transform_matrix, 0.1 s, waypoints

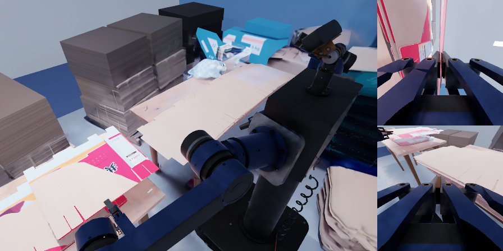R 242 -156 114, 61 61 -50, 71 -70 1, 0. L 369 587 94, 100 -3 0, 1 3 100, 2. Camera -173 690 887, 53 -55 -65, -71 -70 0
right matrix: 0.349 0.710 0.612 0.242 0.359 -0.704 0.613 -0.156 0.866 0.006 -0.500 0.114; gripper: 0.000
left matrix: 0.028 0.005 1.000 0.369 0.999 0.027 -0.028 0.587 -0.027 1.000 -0.004 0.094; gripper: 0.002

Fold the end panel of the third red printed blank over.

right matrix: 0.353 0.714 0.605 0.242 0.361 -0.700 0.616 -0.155 0.864 0.001 -0.504 0.114
left matrix: 0.035 -0.008 0.999 0.381 0.999 0.019 -0.035 0.657 -0.019 1.000 0.009 0.095; gripper: 0.000
